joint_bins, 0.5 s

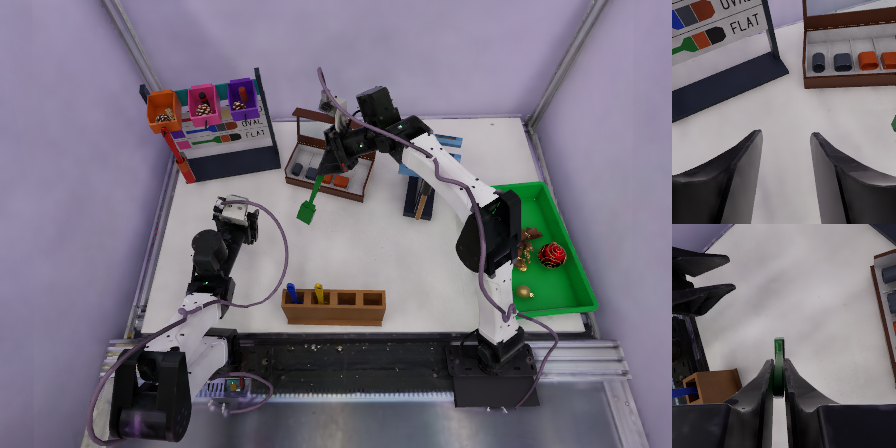R joints 33 121 119 -37 -41 1, 393 81 247, 12 87 -48, 81 -36 -45, 7. L joints -4 55 12 38 9 9, 328 264 174, 97 -21 -8, -22 -97 -14, 41. Camera -157 29 973, 48 2 -88, 0 -100 -3

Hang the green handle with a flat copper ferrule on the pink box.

128 128 127 130 127 129 0 80 105 139 80 104 130 120
